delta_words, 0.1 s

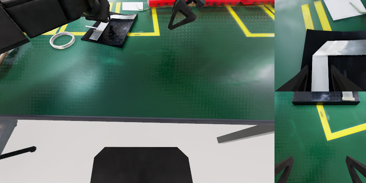R 121 227 413, -43 90 12, 27 0 96, 100. L -141 297 528, 17 77 62, 96 0 -26, 43. Base. Camera 321, 0 87 50, 100 0 0

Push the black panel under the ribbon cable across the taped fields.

R right 2 down 3 near 1 tipright 1 open 1 L right 1 open 1 B500500500
